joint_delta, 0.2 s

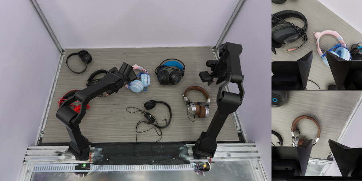R joints -16 118 109 -87 2 -25, 352 -414 139, -12 0 -99, 16 -99 -2, 45. L joints -35 102 72 -31 -20 -60, 387 109 114, 58 2 -82, 42 -87 27, 36. Camera -171 9 960, 51 2 -86, 0 -100 -2

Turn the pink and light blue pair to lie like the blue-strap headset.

R500500500500500500499 L502521495523495490496
